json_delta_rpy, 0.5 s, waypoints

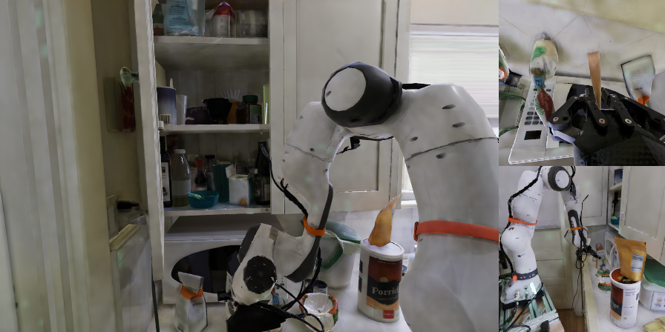R 559 79 106, 73 -23 -65, 30 95 0, 36. Camera -80 413 598, 85 -51 -10, -52 -86 -1

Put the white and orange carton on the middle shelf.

{"arm": {"position": {"x": 1.0, "y": 0.9, "z": 4.7}, "rotation": {"roll": -0.3, "pitch": -0.1, "yaw": -0.1}, "grip": 0.00}}
